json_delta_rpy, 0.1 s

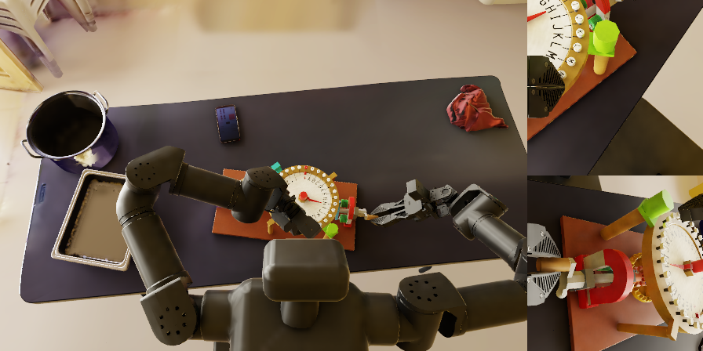R 337 -294 69, -6 72 -69, 97 -12 -21, 17. L 278 -37 151, -2 -29 -96, -67 72 -21, 0. Camera -47 52 1351, 39 2 -92, 1 -100 -2

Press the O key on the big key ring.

{"right": {"grip": 0.12}, "left": {"position": {"x": 0.1, "y": -0.1, "z": 7.1}}}
